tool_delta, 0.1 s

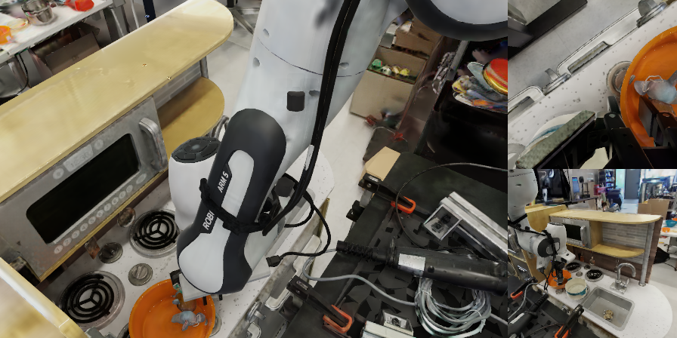R -80 712 326, -1 99 -16, -93 -6 -35, 26. Camera 867, 0 74 67, 100 0 0

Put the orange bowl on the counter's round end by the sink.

R500499501501500500500
